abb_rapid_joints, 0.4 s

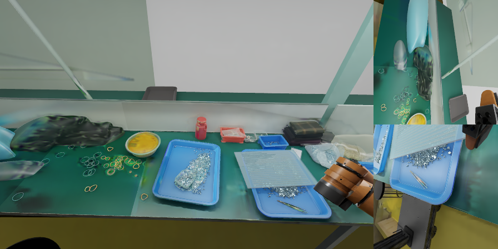R joints 109 -73 74 82 -22 -116 -73, 539 -677 844, 17 50 -85, 52 69 51, 150, tips -95 -47 167, -184 -206 111, -162 -229 102, -38 -90 41, -19 -109 34. L joints -151 18 -70 94 -36 -26 135, 792 655 1558, 58 5 -81, 63 60 49, 49, tips -96 74 149, -102 123 152, -77 141 150, -38 91 41, -19 109 34. Torso joints 579. Base. Camera 93 2 1549, 81 0 -59, 0 -100 0
T_ROB_R: MoveAbsJ [109.1,-73.1,73.8,82.4,-22.3,-116.3,-72.6], vmax, fine, tool0;
T_ROB_R: g_MoveTo 150.0;
T_ROB_R: Set_thumb [-95.1,-47.2,166.6];
T_ROB_R: Set_index [-184.3,-205.7,111.4];
T_ROB_R: Set_middle [-161.8,-228.8,101.8];
T_ROB_R: Set_ring [-37.5,-90.4,41.5];
T_ROB_R: Set_little [-19.1,-108.8,33.8];
T_ROB_L: MoveAbsJ [-150.8,17.9,-70.0,93.8,-36.2,-26.1,134.5], vmax, fine, tool0;
T_ROB_L: g_MoveTo 48.6;
T_ROB_L: Set_thumb [-95.5,74.1,149.0];
T_ROB_L: Set_index [-101.7,123.5,152.5];
T_ROB_L: Set_middle [-77.2,140.8,150.3];
T_ROB_L: Set_ring [-37.7,90.9,41.0];
T_ROB_L: Set_little [-18.7,109.1,34.3];
Set_torso [578.9];
Set_base [0.0,0.0,0.0];

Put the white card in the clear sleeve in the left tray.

T_ROB_R: MoveAbsJ [105.6,-74.9,71.2,88.1,-24.8,-117.8,-72.6], vmax, fine, tool0;
T_ROB_R: g_MoveTo 149.6;
T_ROB_R: Set_thumb [-95.1,-47.3,166.5];
T_ROB_R: Set_index [-185.4,-206.2,109.1];
T_ROB_R: Set_middle [-162.2,-229.0,101.2];
T_ROB_R: Set_ring [-37.6,-90.7,41.8];
T_ROB_R: Set_little [-19.3,-109.1,33.7];
T_ROB_L: g_MoveTo 47.6;
T_ROB_L: Set_thumb [-96.0,73.5,149.6];
T_ROB_L: Set_index [-101.2,123.0,152.4];
T_ROB_L: Set_middle [-76.8,140.2,150.2];
T_ROB_L: Set_ring [-37.4,90.8,41.8];
T_ROB_L: Set_little [-18.8,109.3,34.3];
